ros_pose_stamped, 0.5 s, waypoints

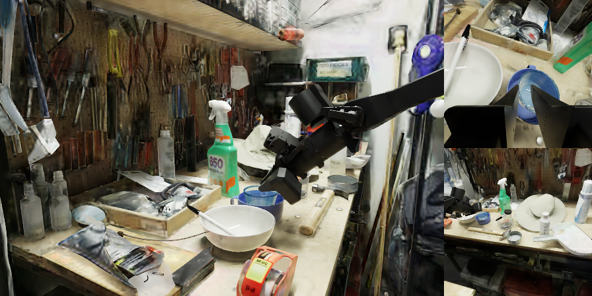R 531 -122 90, 77 -4 -64, 17 -95 26, 17. Camera 323 474 290, 45 -87 -19, -89 -46 -1
pose: {position: {x: 0.5311, y: -0.1220, z: 0.0896}, orientation: {x: 0.896, y: 0.134, z: 0.414, w: 0.083}}
gripper: {position: 0.0166}

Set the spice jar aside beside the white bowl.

pose: {position: {x: 0.5391, y: -0.2226, z: 0.1156}, orientation: {x: 0.882, y: -0.190, z: 0.400, w: 0.161}}
gripper: {position: 0.0196}
